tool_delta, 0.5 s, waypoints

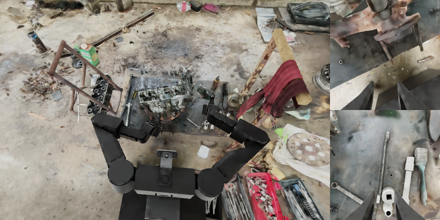R 316 1073 673, 9 88 47, 98 -1 -18, 26. L -41 1099 547, 26 86 44, 85 0 -52, 33. Camera 1205, 1 84 54, 100 -1 0

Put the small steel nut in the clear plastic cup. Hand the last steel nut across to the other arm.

R388384479517498469501 L510396528519494464502
